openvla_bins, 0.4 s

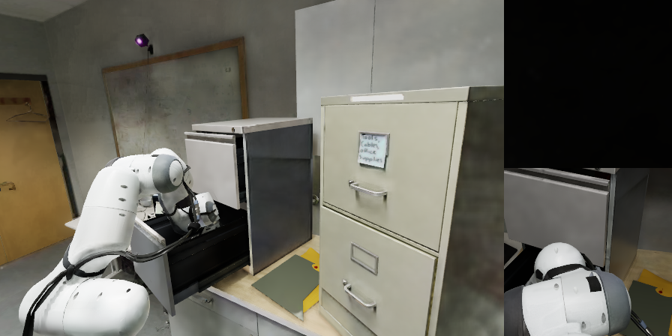R -111 442 1146, 33 94 0, 74 -26 62, 83. Camera 760, -5 -97 -24

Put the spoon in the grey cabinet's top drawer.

128 128 128 128 128 128 254
